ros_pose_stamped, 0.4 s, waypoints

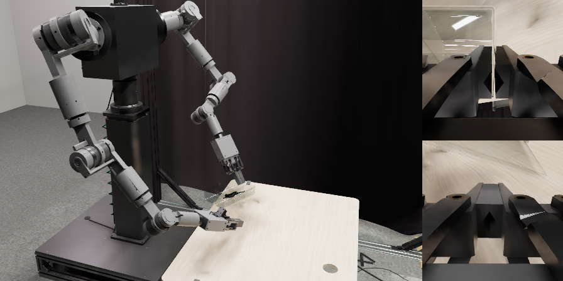R 495 -155 55, 45 79 -42, 87 -50 0, 0. L 432 82 112, 55 -28 -79, 46 89 1, 2. Camera 849 -1408 860, -33 88 -34, 94 35 0
right_pose: {position: {x: 0.4951, y: -0.1554, z: 0.0550}, orientation: {x: -0.729, y: -0.421, z: -0.468, w: 0.270}}
right_gripper: {position: 0.0000}
left_pose: {position: {x: 0.4320, y: 0.0816, z: 0.1122}, orientation: {x: 0.228, y: 0.918, z: -0.072, w: 0.315}}
left_gripper: {position: 0.0022}

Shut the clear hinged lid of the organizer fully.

right_pose: {position: {x: 0.4975, y: -0.1570, z: 0.0585}, orientation: {x: -0.728, y: -0.423, z: -0.467, w: 0.270}}
right_gripper: {position: 0.0005}
left_pose: {position: {x: 0.4311, y: 0.0799, z: 0.1110}, orientation: {x: 0.225, y: 0.919, z: -0.076, w: 0.313}}
left_gripper: {position: 0.0000}
